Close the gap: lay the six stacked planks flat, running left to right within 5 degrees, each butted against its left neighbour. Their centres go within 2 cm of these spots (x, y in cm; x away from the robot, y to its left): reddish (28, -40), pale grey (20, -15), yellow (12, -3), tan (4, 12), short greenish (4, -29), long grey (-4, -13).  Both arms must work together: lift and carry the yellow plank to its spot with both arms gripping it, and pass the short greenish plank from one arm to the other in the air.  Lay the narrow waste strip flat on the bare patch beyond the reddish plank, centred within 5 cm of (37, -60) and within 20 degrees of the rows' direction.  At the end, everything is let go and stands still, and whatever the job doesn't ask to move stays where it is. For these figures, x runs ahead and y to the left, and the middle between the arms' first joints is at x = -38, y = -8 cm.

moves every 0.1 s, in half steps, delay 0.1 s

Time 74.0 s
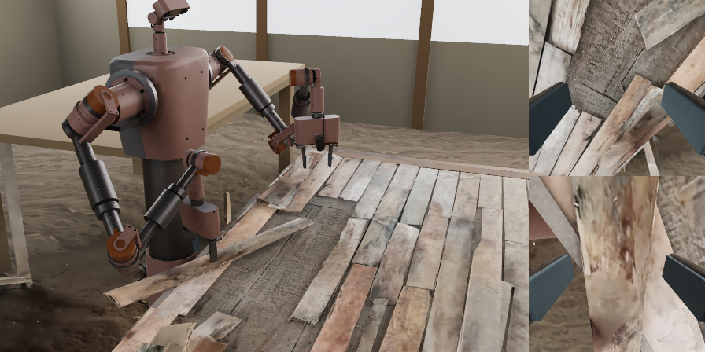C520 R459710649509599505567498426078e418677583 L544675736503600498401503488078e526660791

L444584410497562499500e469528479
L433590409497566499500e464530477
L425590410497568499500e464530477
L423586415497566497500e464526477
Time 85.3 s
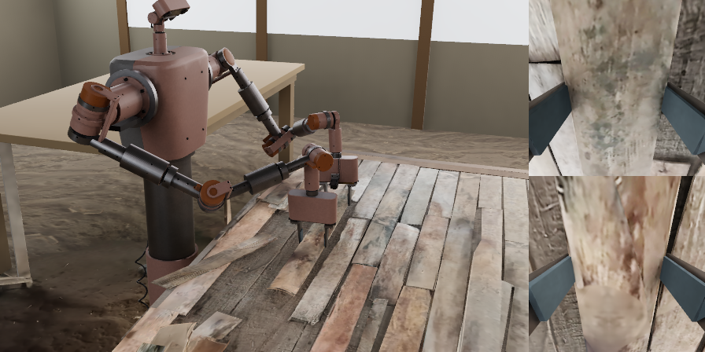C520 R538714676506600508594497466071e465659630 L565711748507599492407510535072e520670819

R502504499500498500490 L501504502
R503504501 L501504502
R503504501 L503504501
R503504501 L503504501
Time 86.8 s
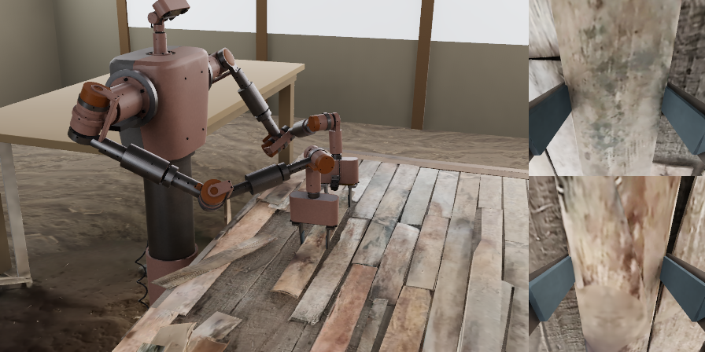C520 R540715677506600508594497467071e466658631 L565713749507599492406510534072e520670819

R499502496 L495500498500498500490
hold
R499502498 L497502499
R497504499 L498504501
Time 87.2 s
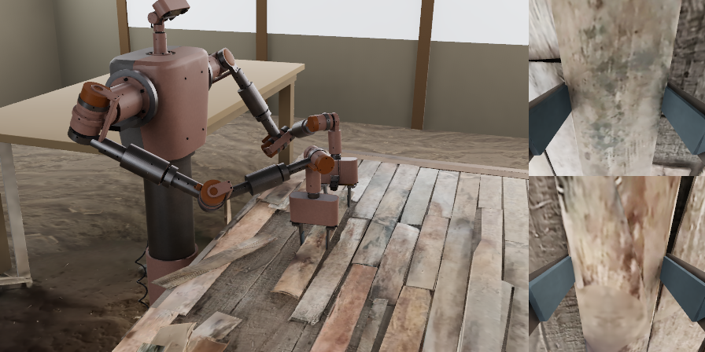C520 R539715676506600508595497468071e465658631 L564713749508599492406510533072e519671819

R498506501 L500504500
R500506500 L500504500
R499506498 L498506501
R500506500 L497506499
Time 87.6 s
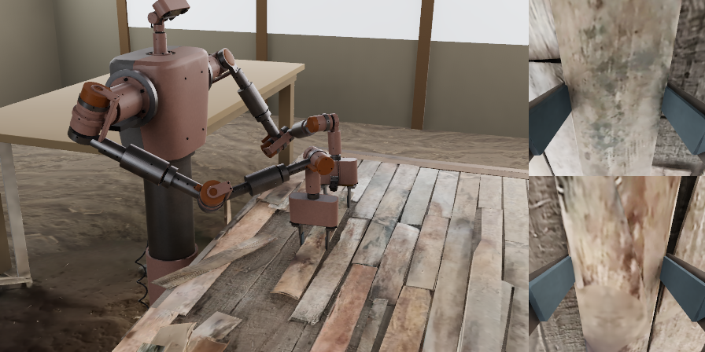C520 R539716676506600508595497468071e465659631 L564713749508599492406510533072e519671819

R500506500 L499506498
R500504500 L500504500
R500506500 L498504501
R500504500
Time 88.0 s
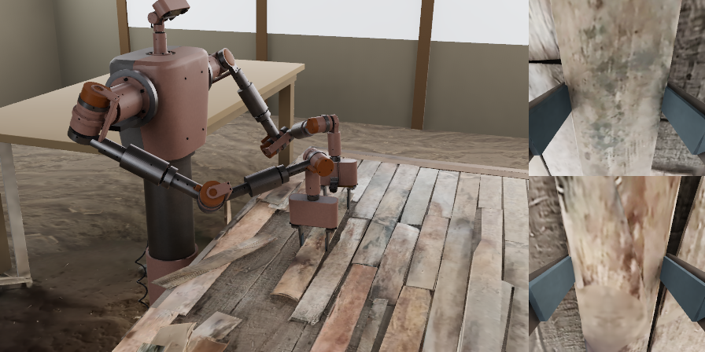C520 R539717676506600508595497468071e465659631 L564715749508599492406510533072e519671819

R499504498 L499504498
R500504500 L499504498
R500506500 L500506500
R500506500 L500506500
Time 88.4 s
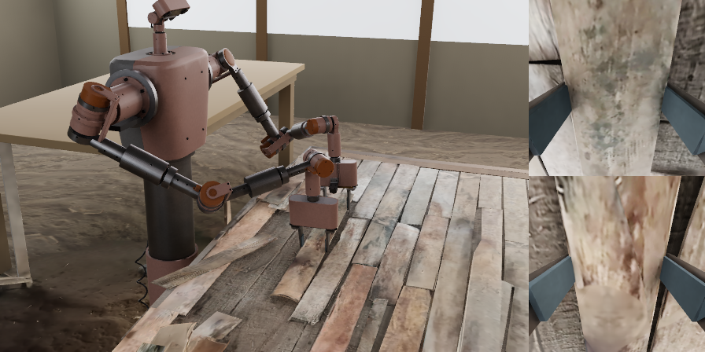C520 R539718676506600508595497468071e465659631 L564715748508599492406510533072e518671819

hold
R500504500 L500502500
R500504500 L498504501
R500506500 L498506501
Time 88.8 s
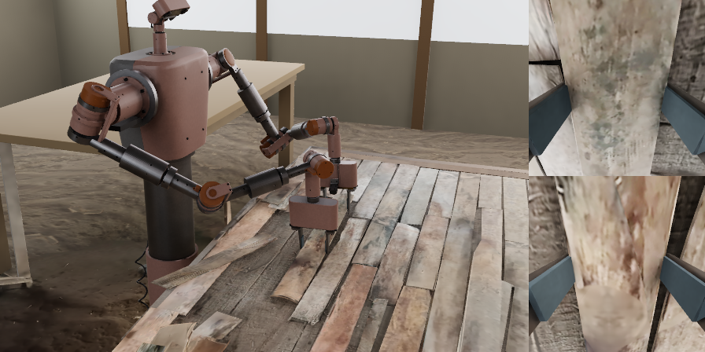C520 R539718676506600508595497468071e465660631 L564716748508599492406510533072e518672820

R499504498 L500504500
R499504498 L500504500
R500506500 L499504498
R500506500 L499506498
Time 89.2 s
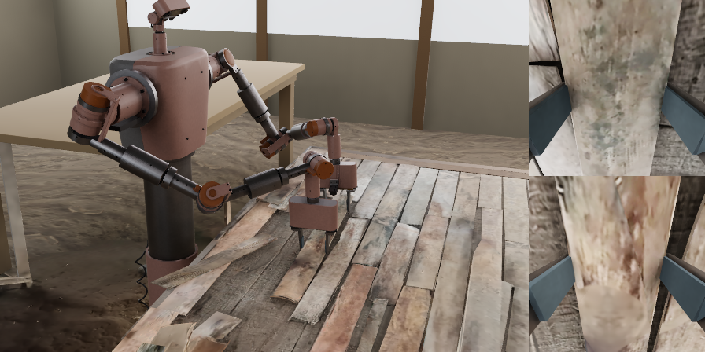C520 R539719676506600508595497468071e464660631 L564717748508599492406510533072e518672820

R500500500 L500500500
L500500500
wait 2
R499500503 L498500501
R497498503 L497498503
R498498501500500500514 L497498503500500500514
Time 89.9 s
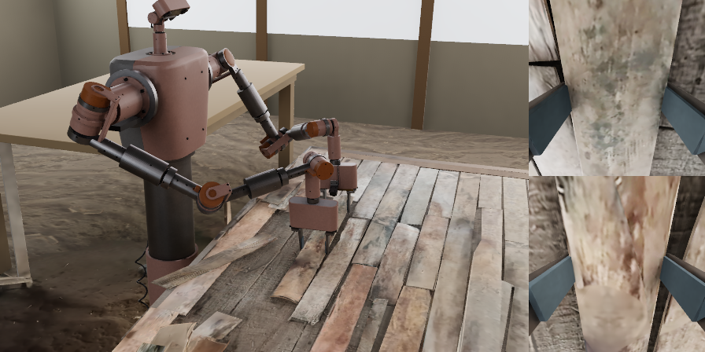C520 R539719676506600508595497468071e464660631 L564717748508599492406510533072e518672820

R498500501500500500508 L498498501500500500507
R500500500500500500506 L499500498500500500505
hold
hold
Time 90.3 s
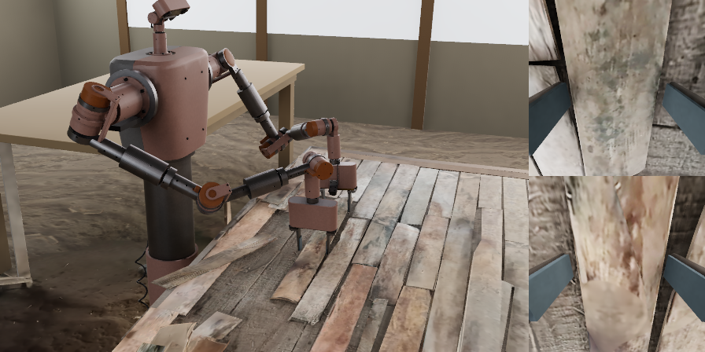C520 R539719676506600508594497467080e464660631 L564717749508599492406510533080e518672820

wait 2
R500484500 L500482500
R500468500 L500466500
R502454495 L496452495
R506446492 L490446491498502501500
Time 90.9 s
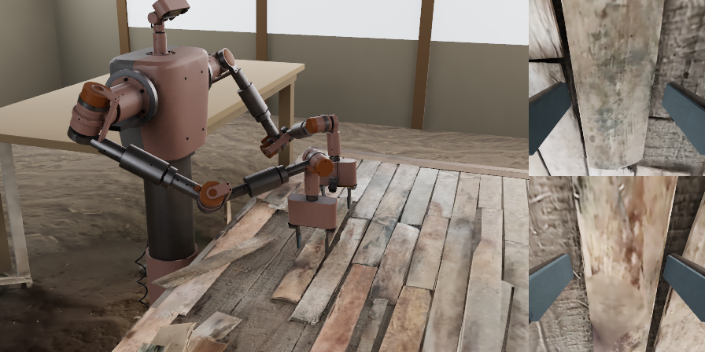C520 R538716676505600507595498468080e465659630 L563713749508599493406510533080e519671819

R512444474498500501500 L477446476496506501500
R517446460496500501500 L469448467494508502500
R523448445496502501494 L456448454495510504500
R525450438495502504494 L448450449493510505500
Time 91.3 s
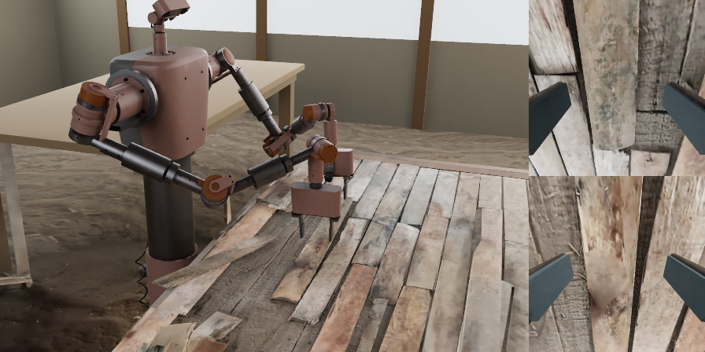C520 R541704669504600505595498468077e469652627 L557701743505599490407509537080e521669813

R526450436495502504500 L444450446493512505500
R526450437 L446452449493512505500
R524454443496502501500 L450454450495512504500
R523458445495502504500e515472505 L452458454495510504500
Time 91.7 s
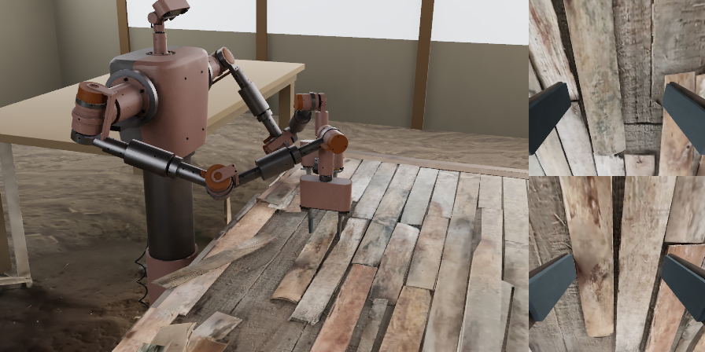C520 R546694656502600502594499467076e473645623 L546692733501599485410507544080e522668805

R518464455e510484522 L461464463495508504500
R513472470 L468472471497508503500
R507484485 L483484483
R502494495 L495494493
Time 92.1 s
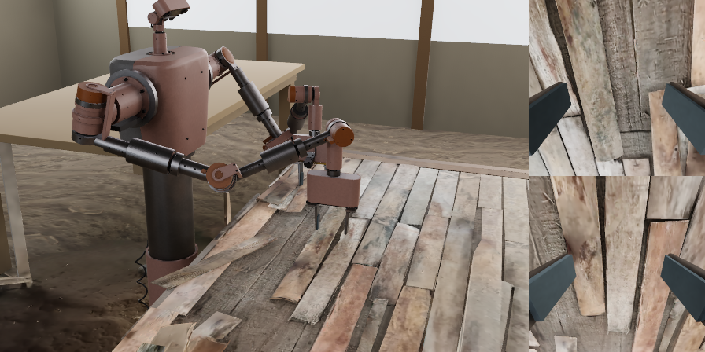C520 R549689648500600501594500467076e475642625 L540686727498599483412506548080e522667799

hold
hold
hold
L484512478497504503500e495504493
L441542425494514508500e485508476
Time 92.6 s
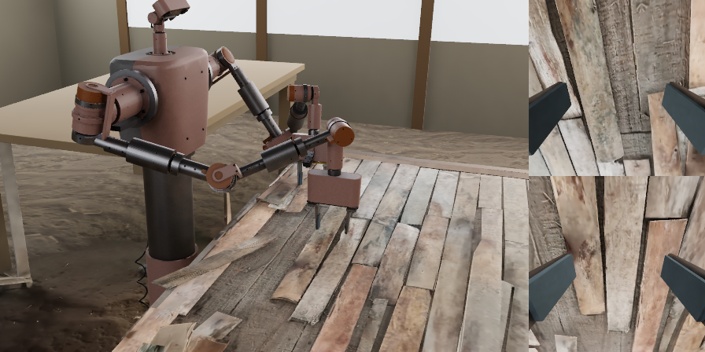C520 R549689648500600501594500467076e475642625 L539686726498598482413507548080e521667797

L387574368490526514500e475512454
L341592340488534519500e466516440
L321594350486534520500e461514438
L336580380489528517500e463512445
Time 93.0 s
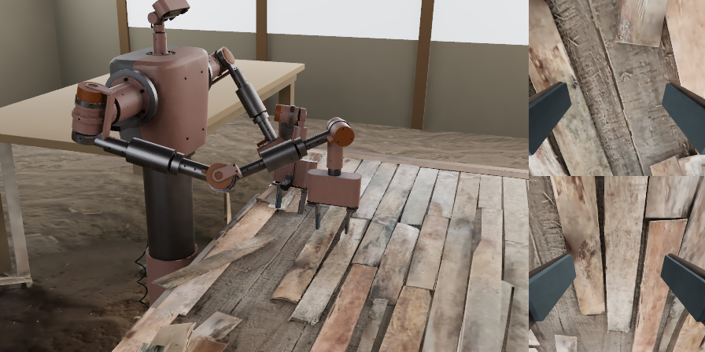C520 R549689648500600501594500467076e475642625 L511703696481595475424502565080e516669788

L387552428493518511500e474506463
L452522473498508505500e489502483
L490506495
hold
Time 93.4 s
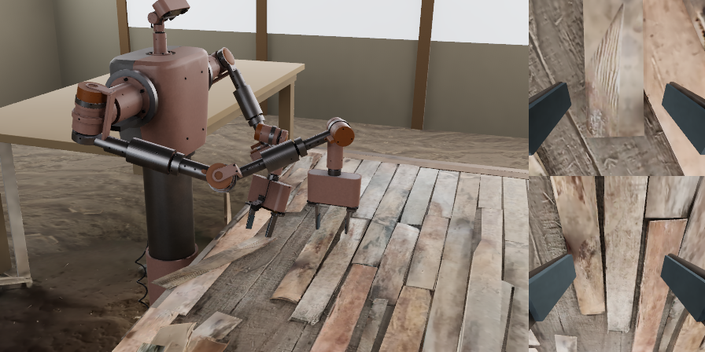C520 R549689648500600501594500467076e475642625 L496709687474593475430500571080e512670782

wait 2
L502510499e498502501
L501526497e493508505
L501530497e493508505
L502516499e497504503
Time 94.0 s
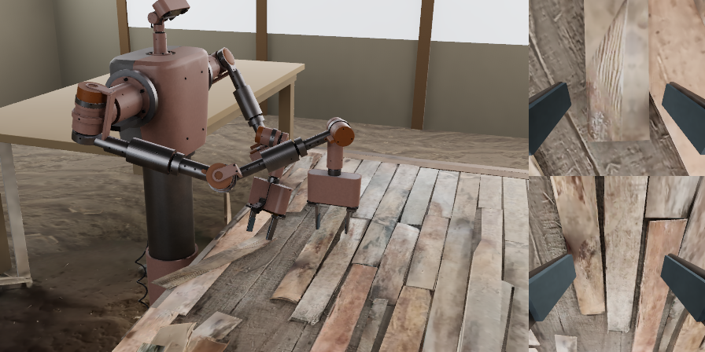C520 R549689648500600501594500467076e475642625 L497713686474593474430500571080e512671783

L500504500
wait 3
L501500502
L499500503
L498506501e478516497
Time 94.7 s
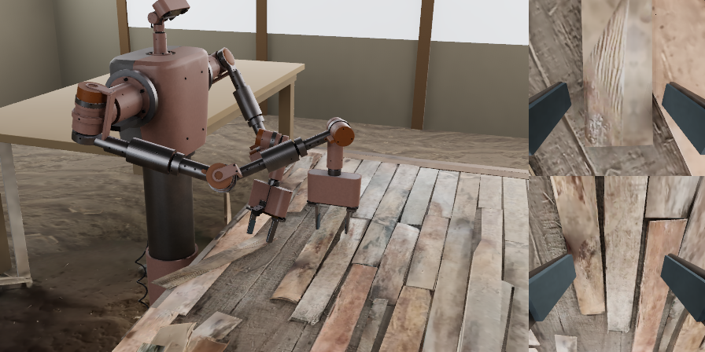C520 R549689648500600501594500467076e475642625 L497713686474593474430500571080e511671783

L498512501e471522496
L498514501
L500514500
L500510500
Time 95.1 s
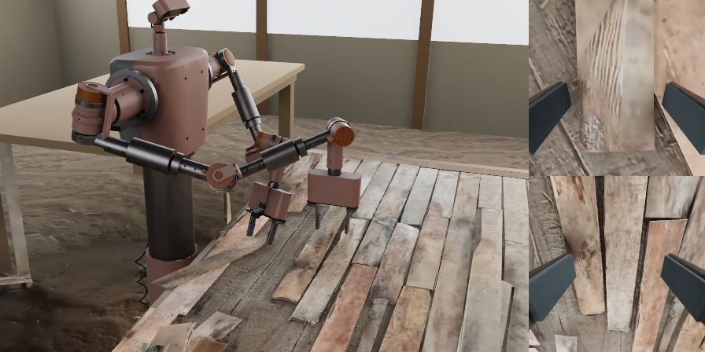C520 R549689648500600501594500467076e475642625 L496716687474593474430500571080e507674783

L500506500e482512498
Le484510497
hold
L498500501500498500460
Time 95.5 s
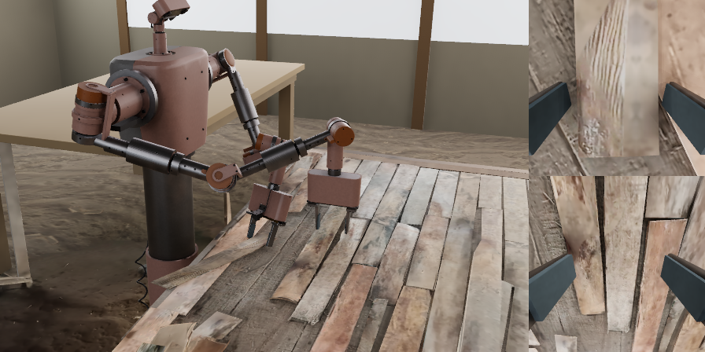C520 R549689648500600501594500467076e475642625 L497717687474593474430500571080e506675782

L500500500500498500460
L500500500500500500460
L501500502500500500460
L500500500500500500460
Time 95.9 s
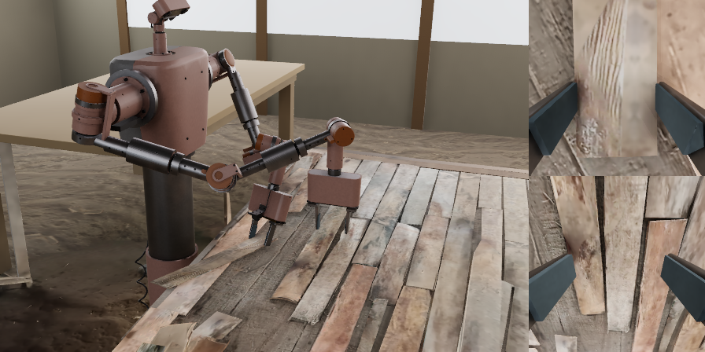C520 R549689648500600501594500467076e475642625 L497717687474593474430500571063e505675782

L501482502
L501462502
L513452519500496500490
L523446534500494500490
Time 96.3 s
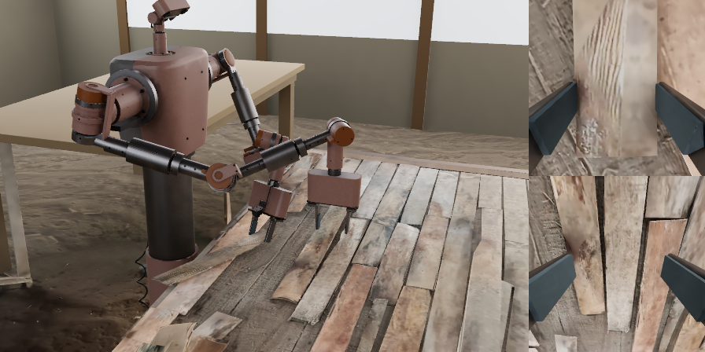C520 R549689648500600501594500467076e475642625 L497713688475593475429500571063e506675782

L535446551499492498490
L541448562497492499490
L545450567500492500490
L545448567500490500490
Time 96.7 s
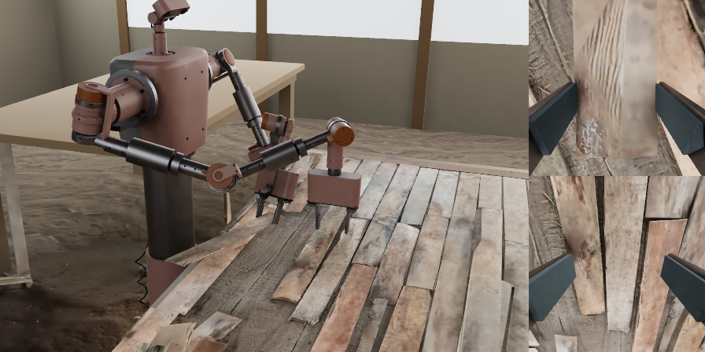C520 R549689648500600501594500467076e475642625 L504702698476593473425500567063e511674788

L543450561499490498490
L541454560499492498490
L532464548500494500490e531482540
L526472537498494501490e530482536
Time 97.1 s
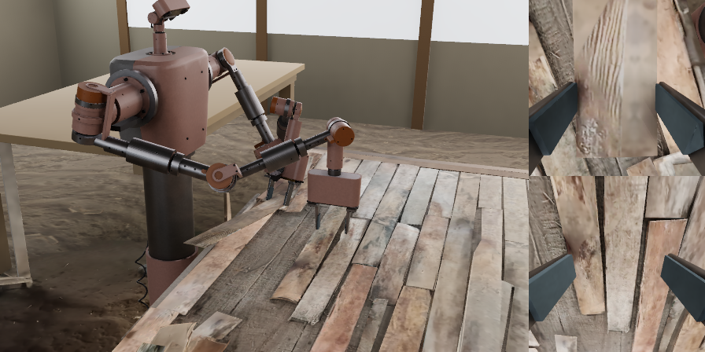C520 R549689648500600501594500467076e475642625 L512693711478593472421500562063e515672796

L516484520
L505494507
hold
hold
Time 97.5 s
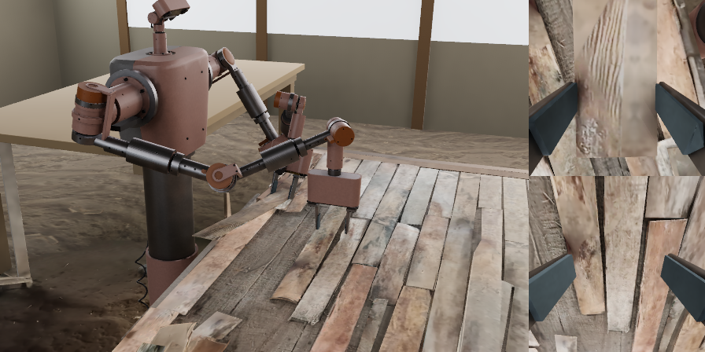C520 R549689648500600501594500467076e475642625 L514690714479593471420500560063e518670801

hold
L510508511501498502490e500502513
L539532543500492506490e495512553
L577560589501482508490e487522605
L606580636501474508490e475522645
L622584673502470506490e467512669
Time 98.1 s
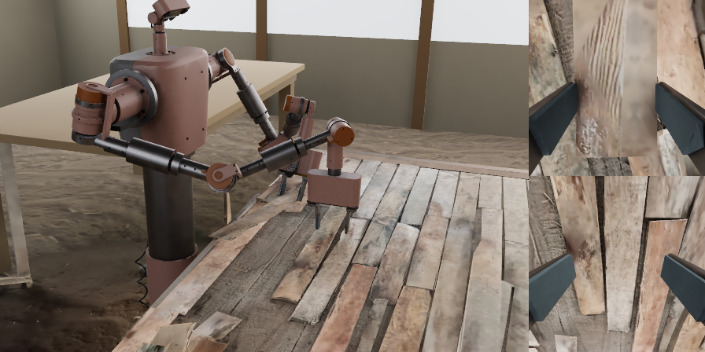C520 R549689648500600501594500467076e475642625 L525697726478592468416498554063e517672814

L622574692503470501490e461496671
L609554691502472495490e460482655
L586532663504478492490e465476623
L553516606504486494490e478480576
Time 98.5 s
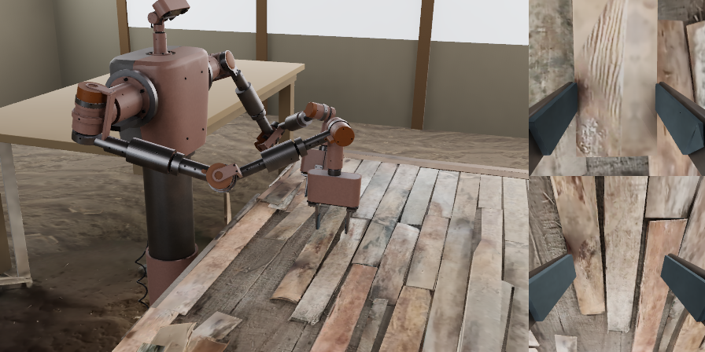C520 R549689648500600501594500467076e475642625 L547710762484593466407498538063e510672844

L521506546503494497490e492490531
L504502511
hold
hold
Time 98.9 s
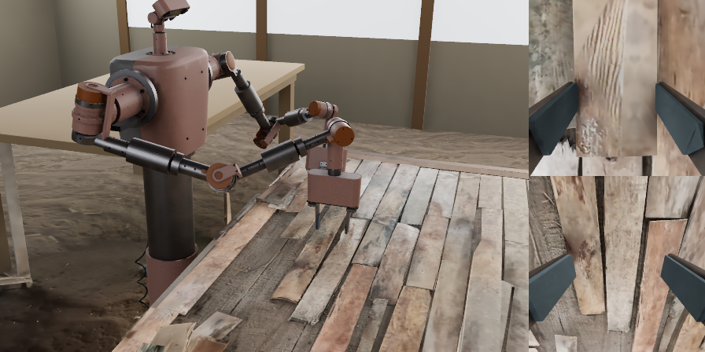C520 R549689648500600501594500467076e475642625 L552711771488593467406500534063e508670852

hold
L498500501
L496502501
L497502503
L497502503
L497504503
L497504503
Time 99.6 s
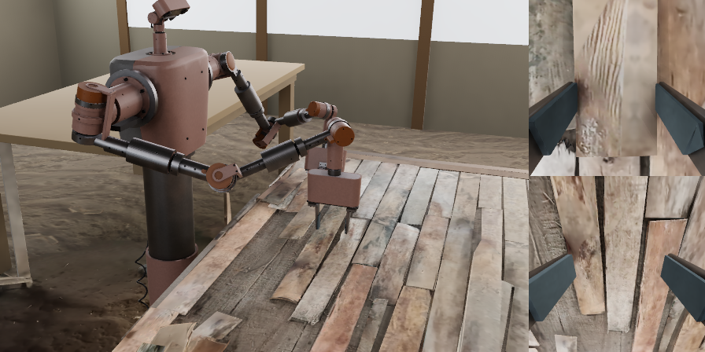C520 R549689648500600501594500467076e475642625 L551712772488593467406500534063e507670852

L496504501
hold
L500504500
L500504500
